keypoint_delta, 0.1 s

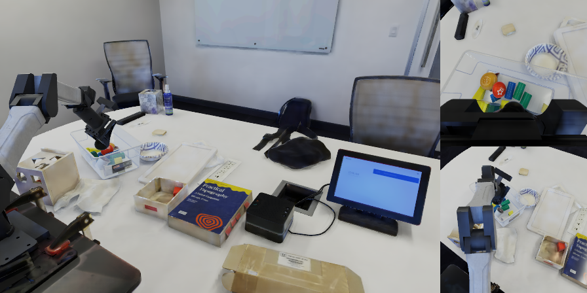R -494 509 1064, 22 81 55, 84 14 -53, 46. Camera 615, 0 44 90, 100 0 0

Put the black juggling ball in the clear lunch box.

R498517509512490505494490518
